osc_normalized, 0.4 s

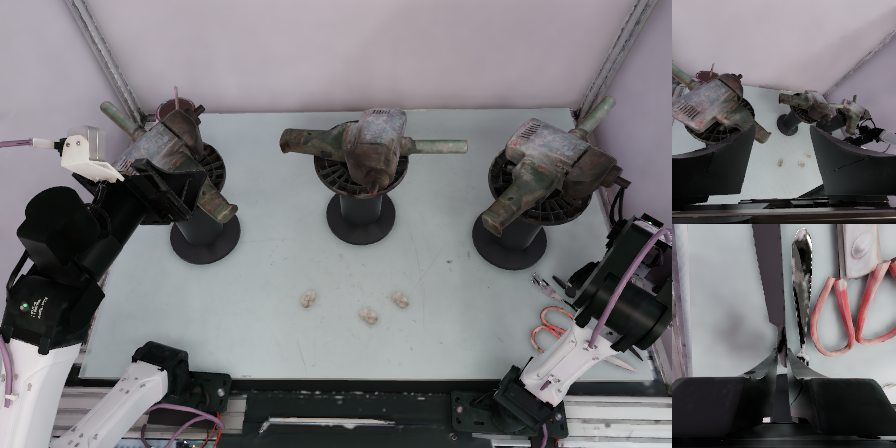R 248 -467 16, -9 -4 -100, -60 80 2, 16. L 219 242 405, 97 -24 -8, -19 -90 40, 85. Camera -192 -49 967, 52 8 -85, 8 -100 -4

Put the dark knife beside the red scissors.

[-0.002, -0.001, -0.004, 0.000, 0.000, 0.000, 1.00, 0.000, 0.000, 0.000, 0.000, 0.000, 0.000, -1.00]
